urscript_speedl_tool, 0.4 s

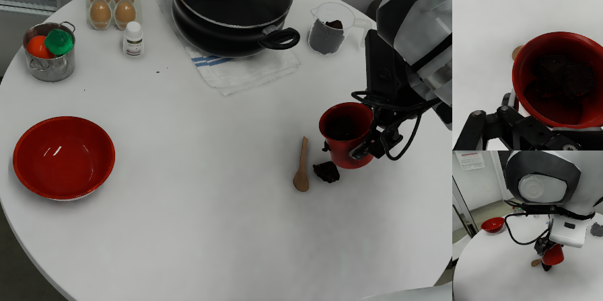R 335 758 582, -38 93 1, 15 5 99, 81. Camera 862, 12 81 57, 99 -15 0

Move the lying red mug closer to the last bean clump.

speedl(in_tool([-0.070, -0.001, -0.003, -0.06, -0.58, -0.06]), a=5)
rq_move(131)
